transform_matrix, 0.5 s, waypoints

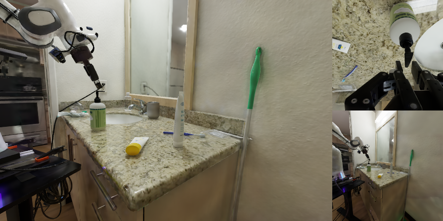R 301 -261 204, 33 -26 -91, 61 79 0, 24. Camera -187 -799 201, 91 38 -15, 39 -92 3
matrix: -0.716 0.613 0.333 0.301 0.554 0.790 -0.263 -0.261 -0.424 -0.004 -0.906 0.204; gripper: 0.024

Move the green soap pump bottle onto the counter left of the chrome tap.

matrix: -0.718 0.611 0.334 0.299 0.553 0.791 -0.261 -0.254 -0.423 -0.002 -0.906 0.178; gripper: 0.070
